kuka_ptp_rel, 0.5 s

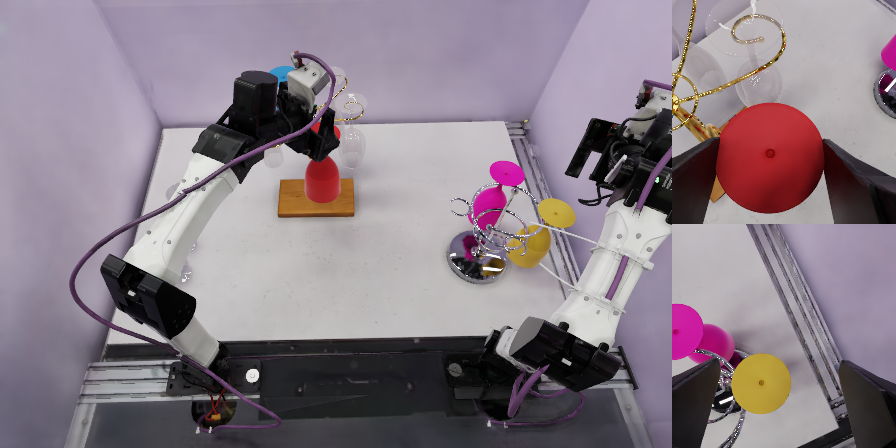R joints -35 70 96 -60 -8 -5, 266 -462 370, 76 -35 -55, -42 -91 0, 90. L joints -27 92 102 -35 17 5, 388 51 365, 64 -66 -39, -71 -71 3, 75. Camera -204 25 954, 53 0 -84, -2 -100 -2

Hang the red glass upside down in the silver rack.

R: PTP_REL {A1 -2.55, A2 -0.46, A3 0.32, A4 0.25, A5 -1.08, A6 -0.54}
R: GRIP(90.4)
L: PTP_REL {A1 0.74, A2 0.61, A3 0.62, A4 -0.08, A5 0.71, A6 -0.08}
L: GRIP(33.8)
